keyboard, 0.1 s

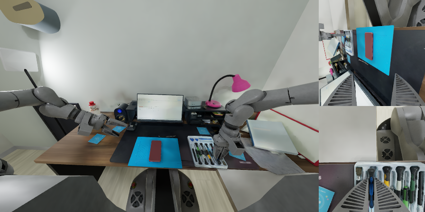R 354 537 355, 0 100 -1, -100 0 6, 10. L -248 414 459, 76 62 21, -64 77 0, 97. Base. Camera 573, 0 46 89, 100 0 0

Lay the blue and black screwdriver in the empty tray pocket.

R> f3 x10
